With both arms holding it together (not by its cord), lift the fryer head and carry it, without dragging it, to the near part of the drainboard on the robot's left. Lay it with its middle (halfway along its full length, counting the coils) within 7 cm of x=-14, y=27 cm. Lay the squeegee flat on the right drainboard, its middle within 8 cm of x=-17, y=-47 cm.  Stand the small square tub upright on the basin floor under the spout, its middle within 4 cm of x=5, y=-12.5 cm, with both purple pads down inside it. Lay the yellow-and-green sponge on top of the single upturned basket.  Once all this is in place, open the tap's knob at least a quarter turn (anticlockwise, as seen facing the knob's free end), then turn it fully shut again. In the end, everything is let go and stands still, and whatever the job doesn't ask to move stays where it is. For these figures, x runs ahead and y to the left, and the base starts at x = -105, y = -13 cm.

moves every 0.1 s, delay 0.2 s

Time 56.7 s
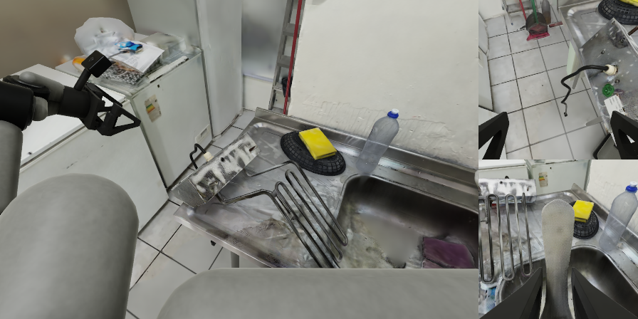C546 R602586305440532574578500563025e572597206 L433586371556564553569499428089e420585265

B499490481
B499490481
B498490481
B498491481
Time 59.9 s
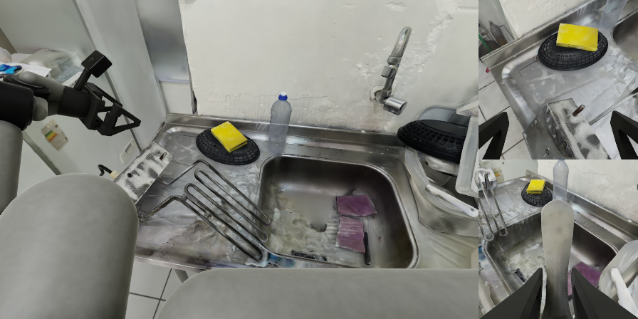C546 R607580305440532573577500564025e578592205 L438581369556564553570499428089e425580263

B497491481
B497491481
B497491481
B497491481
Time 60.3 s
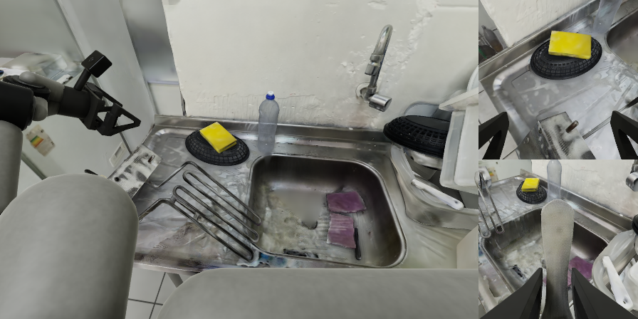C546 R606584302440532573577500563025e577595202 L437584366556564553570499428089e424583260

B497491481
B496491481
B496490481
B496490481
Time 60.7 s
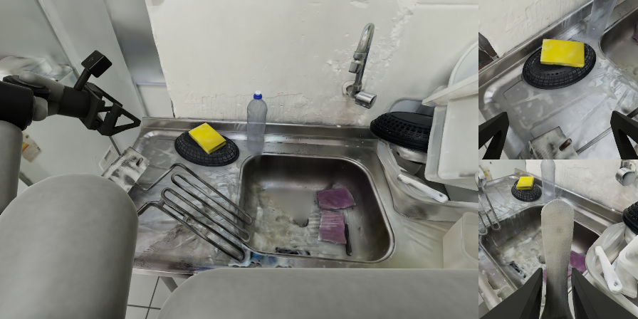C546 R606581301440532574578500563025e576593202 L437582367556564553569499428089e423581260

B497490481
B497491481
B497491481
B497491481
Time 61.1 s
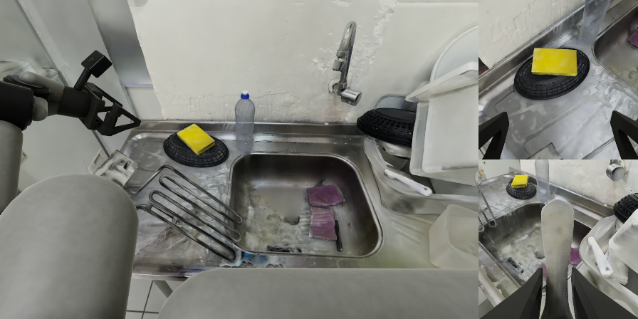C547 R606583301440532573577500564025e577594201 L437583365556564553570499429089e424582259

B496491481
B496491481
B496491481
B497491481
